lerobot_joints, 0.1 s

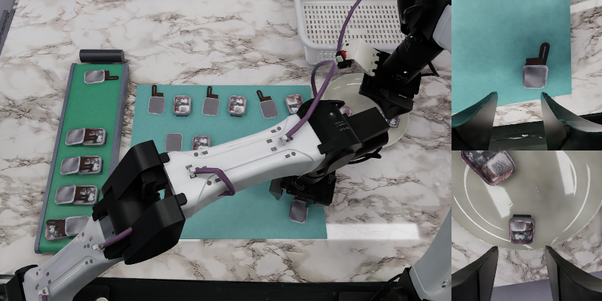R joints -2 120 98 -66 -6 -73, 400 -330 69, 3 11 -99, 95 -32 -1, 55. L joints -65 141 129 -73 -6 -51, 202 -129 55, 14 -3 -99, -23 -97 0, 52. Camera 7 3 704, 40 0 -92, 2 -100 1
{"right_j1.pos": -2.0, "right_j2.pos": 120.1, "right_j3.pos": 98.3, "right_j4.pos": -66.3, "right_j5.pos": -6.1, "right_j6.pos": -73.3, "right_grip.pos": 62, "left_j1.pos": -64.7, "left_j2.pos": 140.6, "left_j3.pos": 129.1, "left_j4.pos": -73.3, "left_j5.pos": -6.0, "left_j6.pos": -51.0, "left_grip.pos": 58}

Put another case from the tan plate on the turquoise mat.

{"right_j1.pos": -4.0, "right_j2.pos": 120.1, "right_j3.pos": 99.2, "right_j4.pos": -67.7, "right_j5.pos": -8.2, "right_j6.pos": -77.2, "right_grip.pos": 64, "left_j1.pos": -66.5, "left_j2.pos": 144.0, "left_j3.pos": 135.2, "left_j4.pos": -76.1, "left_j5.pos": -6.8, "left_j6.pos": -53.5, "left_grip.pos": 59}
